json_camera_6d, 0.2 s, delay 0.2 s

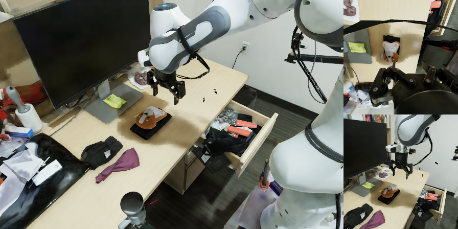R -22 -57 940, 0 71 71, 84 38 -38, 87. Camera 830, 0 -70 -72
{"arm": {"position": [-0.022, -0.057, 0.940], "rotation": [0.542, -0.593, 0.596, 0.841, 0.385, -0.381], "gripper": 0.087}}

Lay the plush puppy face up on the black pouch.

{"arm": {"position": [0.003, -0.052, 0.925], "rotation": [0.536, -0.608, 0.586, 0.844, 0.384, -0.374], "gripper": 0.087}}
